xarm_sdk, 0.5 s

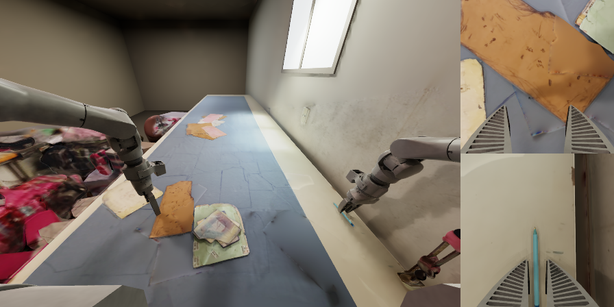R 346 -536 22, 21 0 -98, 3 -100 0, 27. L 321 376 81, 0 -1 -100, -69 -72 0, 94. Base. Camera -120 25 611, 87 0 -50, 0 -100 0
right.set_servo_cartesian([345.5, -536.5, 21.8, 179.8, -12.0, 1.6])
right.set_gripper_position(192)
left.set_servo_cartesian([321.0, 376.2, 80.7, 179.8, -0.3, -43.5])
left.set_gripper_position(668)
base.move(0.0, 0.0, 0.0)

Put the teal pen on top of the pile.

right.set_servo_cartesian([344.7, -536.8, 18.0, 179.9, -12.0, 1.6])
left.set_servo_cartesian([320.8, 376.2, 81.2, 179.8, -0.3, -43.6])
left.set_gripper_position(678)
